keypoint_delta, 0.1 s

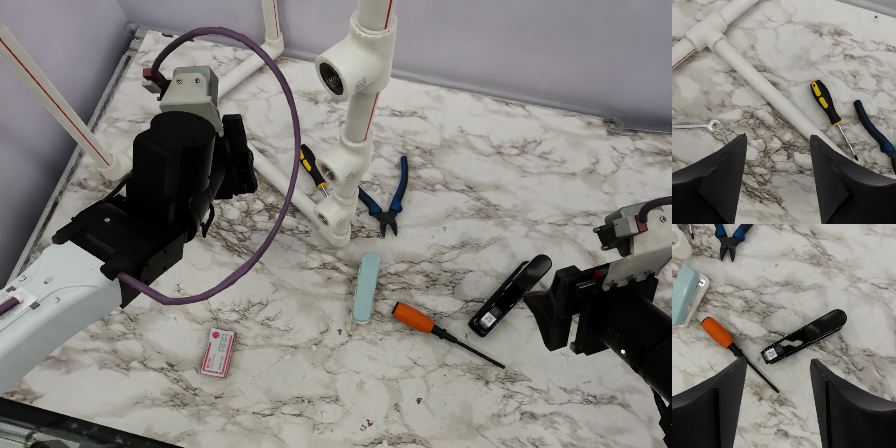R 257 541 142, -27 59 76, 96 6 29, 53. L -142 565 336, 9 47 88, 99 -14 -3, 52. Camera 746, 1 92 38, 100 -1 0

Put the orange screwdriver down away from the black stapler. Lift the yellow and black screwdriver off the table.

R489499512495522470481521482 L526506523470520498480523477
